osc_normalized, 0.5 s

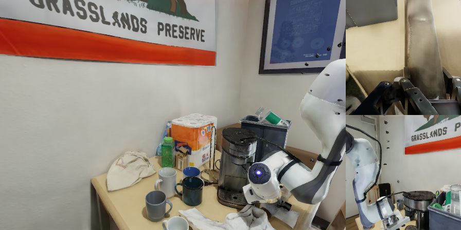R 490 -173 22, 4 -68 -73, -100 -1 -5, 47. Camera 260 590 575, 77 -60 -21, -62 -79 0

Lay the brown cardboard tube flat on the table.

[-0.002, 0.003, -0.019, 0.000, 0.000, 0.000, -0.45]
